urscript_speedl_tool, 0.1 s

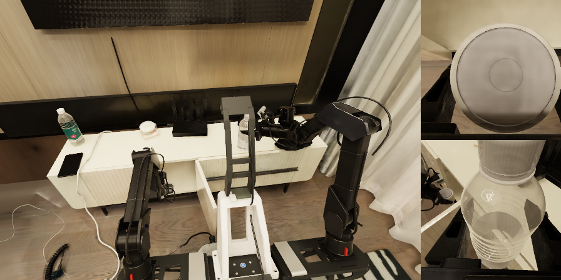R 159 556 725, -84 26 48, 50 -1 87, 49. L -252 937 684, -9 72 69, 99 0 13, 76. Camera 1066, 0 65 76, 100 0 0

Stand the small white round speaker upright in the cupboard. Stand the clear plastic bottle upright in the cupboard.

speedl(in_tool([0.011, -0.096, 0.144, 0.41, 0.00, -0.09]), a=5) # right
rq_move(146) # right
speedl(in_tool([-0.005, -0.007, 0.184, 0.05, 0.04, -0.07]), a=5) # left
rq_move(165) # left
